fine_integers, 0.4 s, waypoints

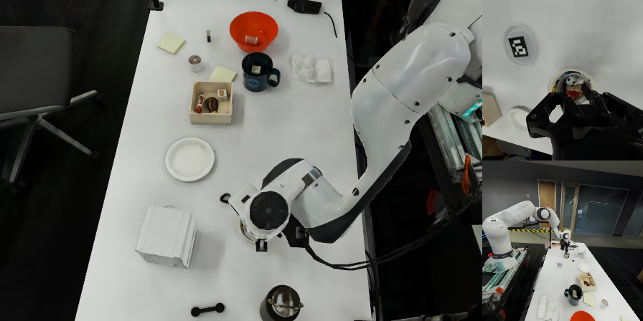R 591 311 62, -2 -20 -98, 8 98 -21, 45. Camera 659 591 1012, -3 -45 -89, -100 6 0
59065,31118,6155,-1284,-31128,3229,4516

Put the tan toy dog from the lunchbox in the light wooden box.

59015,31117,6489,-1356,-31111,3228,72
